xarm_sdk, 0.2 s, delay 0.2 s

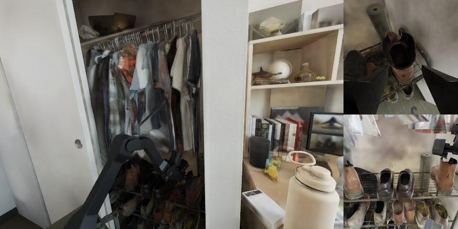R 527 -45 -43, 74 -10 -67, -18 -98 -6, 55. Camera -18 -379 467, 78 60 -18, 59 -80 -7
arm.set_servo_cartesian([527.3, -45.4, -43.3, -175.2, -47.8, -13.8])
arm.set_gripper_position(545)

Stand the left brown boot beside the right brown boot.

arm.set_servo_cartesian([513.3, -40.9, -35.0, -175.3, -48.0, -14.1])
arm.set_gripper_position(553)
